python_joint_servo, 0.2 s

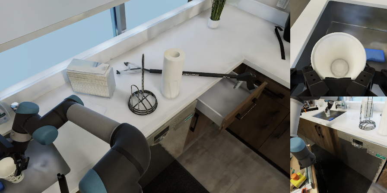R joints -144 -47 64 -106 -50 -93, 444 679 239, -39 51 -77, 79 62 1, 75. Camera -66 244 1128, 63 -18 -76, -28 -96 0
arm.servo_j([-2.517, -0.823, 1.122, -1.844, -0.878, -1.625])
arm.gripper.move(0.075)

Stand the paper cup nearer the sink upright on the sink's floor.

arm.servo_j([-2.514, -0.797, 1.153, -1.894, -0.878, -1.624])
